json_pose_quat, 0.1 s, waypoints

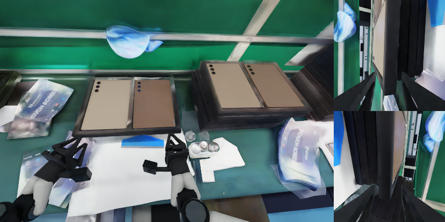R 424 12 145, 93 13 -34, 34 3 94, 42. L 426 327 140, 86 -39 -33, -38 -5 -92, 41. Camera 291 76 624, 46 -10 -88, -6 -99 9
{"right": {"position": [0.424, 0.012, 0.145], "rotation": [0.372, 0.544, 0.613, 0.436], "gripper": 0.042}, "left": {"position": [0.426, 0.327, 0.140], "rotation": [0.263, -0.511, 0.636, -0.516], "gripper": 0.041}}

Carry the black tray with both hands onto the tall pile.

{"right": {"position": [0.416, 0.041, 0.133], "rotation": [0.419, 0.550, 0.574, 0.439], "gripper": 0.056}, "left": {"position": [0.425, 0.304, 0.131], "rotation": [0.307, -0.474, 0.629, -0.534], "gripper": 0.056}}
